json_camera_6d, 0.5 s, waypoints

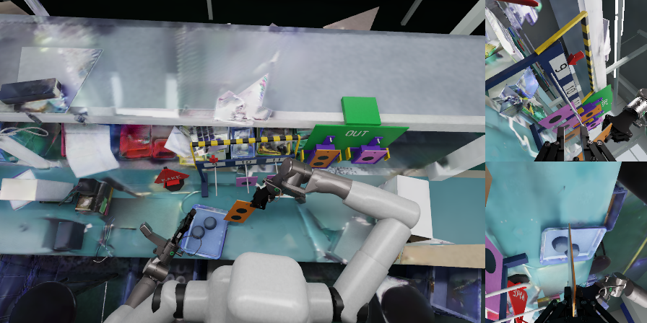R 38 165 987, -51 51 69, -3 79 -61, 4. L -199 205 1028, 53 -84 9, 26 6 -96, 20. Camera 1222, 2 -39 -92
{"right": {"position": [0.038, 0.165, 0.987], "rotation": [0.859, 0.331, 0.389, -0.028, 0.791, -0.611], "gripper": 0.004}, "left": {"position": [-0.199, 0.205, 1.028], "rotation": [-0.806, -0.537, -0.248, 0.256, 0.061, -0.965], "gripper": 0.020}}

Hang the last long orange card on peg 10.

{"right": {"position": [0.049, 0.149, 1.025], "rotation": [0.970, 0.009, 0.241, 0.089, 0.916, -0.392], "gripper": 0.000}, "left": {"position": [-0.200, 0.204, 1.028], "rotation": [-0.808, -0.534, -0.249, 0.257, 0.062, -0.965], "gripper": 0.020}}
